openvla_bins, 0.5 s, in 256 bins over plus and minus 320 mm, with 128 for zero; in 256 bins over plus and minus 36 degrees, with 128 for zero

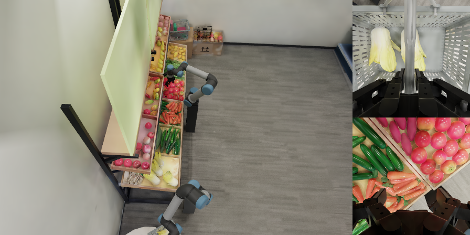R -72 -405 2778, -1 56 83, 70 -59 40, 85. L -70 1159 2056, -1 56 83, 47 73 -49, 17. Camera 2679, 1 -56 -83

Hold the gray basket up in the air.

128 128 128 128 128 128 255 129 127 126 128 128 128 1
